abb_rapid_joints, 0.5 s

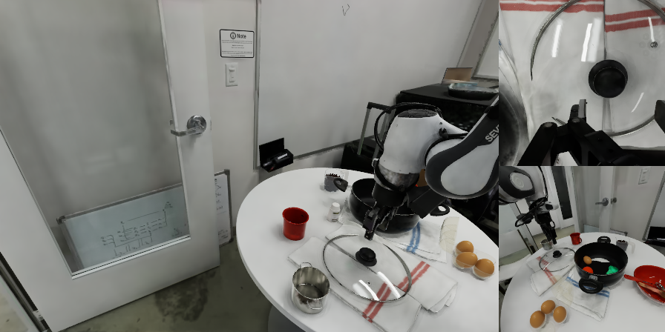R joints 8 43 4 -121 -13 165 22, 537 128 139, 0 0 -100, 1 100 0, 65. Camera 329 717 612, 72 -52 -46, -58 -81 1
MoveAbsJ [7.8,43.3,4.2,-120.8,-12.6,164.7,22.2], vmax, fine, tool0;
g_MoveTo 65.2;

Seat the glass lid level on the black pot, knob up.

MoveAbsJ [9.0,51.9,2.9,-115.5,-13.0,168.1,22.7], vmax, fine, tool0;
g_MoveTo 65.8;
